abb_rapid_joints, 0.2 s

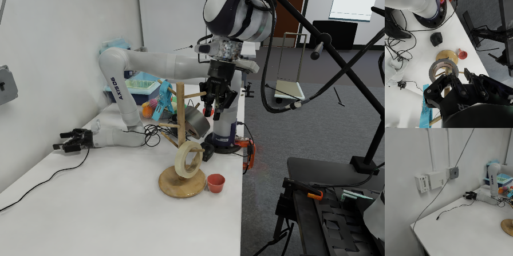R joints -11 6 -20 -134 27 136 -103, 458 -224 237, 13 22 -97, -79 61 3, 32. Camera 375 457 561, 18 -86 -48, -98 -21 0
MoveAbsJ [-11.2,6.0,-19.9,-133.9,26.5,135.8,-102.6], vmax, fine, tool0;
g_MoveTo 32.1;

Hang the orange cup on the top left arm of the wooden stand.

MoveAbsJ [-10.9,-1.3,-20.5,-139.7,15.1,138.0,-97.8], vmax, fine, tool0;
g_MoveTo 31.5;
